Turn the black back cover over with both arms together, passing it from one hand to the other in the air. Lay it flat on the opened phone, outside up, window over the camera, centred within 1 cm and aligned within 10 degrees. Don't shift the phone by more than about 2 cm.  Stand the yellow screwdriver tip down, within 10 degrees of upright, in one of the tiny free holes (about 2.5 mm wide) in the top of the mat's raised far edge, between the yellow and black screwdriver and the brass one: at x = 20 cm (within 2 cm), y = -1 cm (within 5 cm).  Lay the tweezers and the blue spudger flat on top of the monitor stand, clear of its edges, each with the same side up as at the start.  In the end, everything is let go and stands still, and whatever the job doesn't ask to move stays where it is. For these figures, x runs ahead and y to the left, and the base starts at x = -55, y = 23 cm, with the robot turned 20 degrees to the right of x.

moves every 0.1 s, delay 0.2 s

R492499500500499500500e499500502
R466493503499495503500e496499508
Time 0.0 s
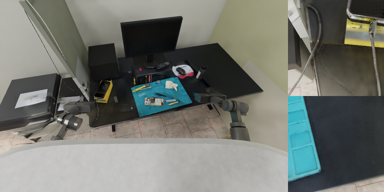C556 R610697389501569573600498500094e614653253 L395703376499566575600501501094e390655237 E500556

R436489502497489505500e494498516
R411484497495484505500e492497522
R394482485493479504500e490496526
R385481471491475502500e489494530
R386483456489473500500e488492533
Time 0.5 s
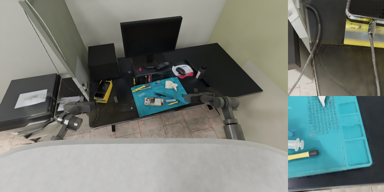C556 R581695384485574565598503520094e612652258 L395703375499566575600501501094e390655237 E500556

R396485441489471497500e489491534
R412490428489470493500e490489534
R435495423489471489500e490487534
R458499423490472486500e491486533
R479501429492475485500e492486530
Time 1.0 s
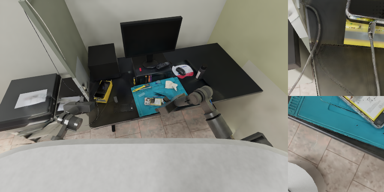C556 R528691352465588532575506566094e607648274 L395703375499566575600501501094e390655237 E500556

R495502440493479484500e493487527
R506502454495483485500e494488523
R508501469497487489500e496490517
R505499484498493494500e498494510
R500497496e498497504
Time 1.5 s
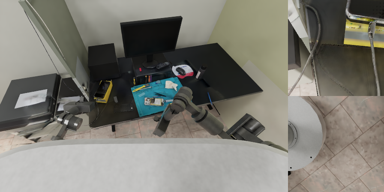C556 R524694318485599507544501590094e604642287 L395703375499566575600501501094e390655237 E500556

R497497500
R496497501
R496496502
R496496502
R496497501
R498498501
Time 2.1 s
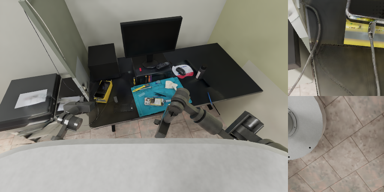C556 R525694315489599505540500591094e604641289 L395703375499566575600501501094e390655237 E500556

hold
hold
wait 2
L503499499499499499500e500500501
L510495496497496495500e500500504
L518489492495493491500e499500507
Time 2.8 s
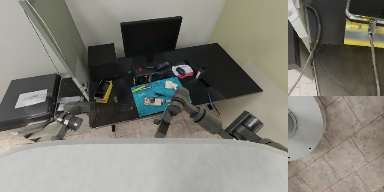C556 R525694315488599505540500591094e603641289 L395703375499566575600500502094e390655237 E500556

L523484487493490489500e499500510
L525482482492488489500e500500511
L522482479492488489500e500500511
L518483479492489490500e500500511
L514486482494490493500e500500510
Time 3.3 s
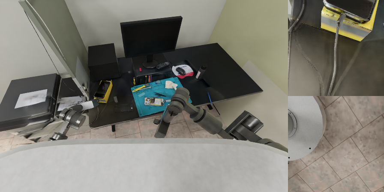C556 R525693315488599505540500591094e603641289 L406696368499575566596482521094e390655241 E500556

L508492488496494496500e500500506
L503497496e500500502
hold
hold
hold
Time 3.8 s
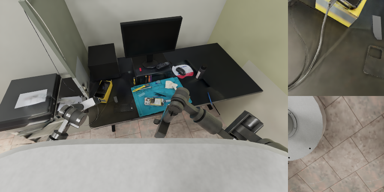C556 R525693315488599505540500591094e603641289 L411691362499580560591476534094e390655245 E500556

hold
L501501499e501500500
L506503498499498498500e502500501
L514506496497496495500e503500505
L520509493495495493500e504500507
L526511491494494492500e506500509
L530512489492493491500e508500511
L534513487491492490500e509499513
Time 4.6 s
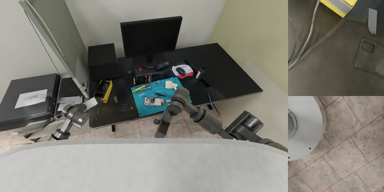C556 R525693315488599505540500591094e603641289 L418693360502583556586470542094e392655247 E500556

L537513485490491490500e509499514
L537512482489490491500e510498515
L538511480488489492500e511498516
L537510478488488492500e511497516
L535508476488487494500e511497516
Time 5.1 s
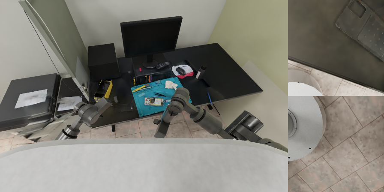C556 R525693315488599505540500591094e603640289 L437700351509591540570466563094e396654254 E500556

L533508475487488496500e512496517
L530506475488488497500e512496517
L526504475489487499500e511496515
L522503476489488500500e511495515
L519502477490489501500e510495514
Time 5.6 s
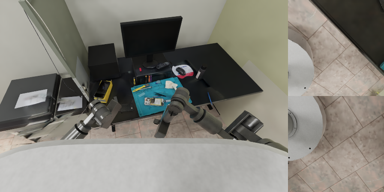C556 R525693315488599505540500591094e603640289 L455705337510597520547477585094e402652262 E500556

L515501478492490503500e510495513
L512499481493490503500e509495512
L509499484494491503500e508496511
L507499486495493503500e507496509
L505499489496494503500e506497507
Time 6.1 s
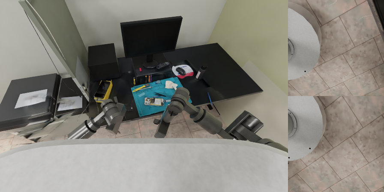C556 R525693315488599505540500591094e603640289 L463706325504600505528494596094e407650269 E500556

L503499493498496503500e505498505
L502499496e502499503
Le500500501
hold
hold
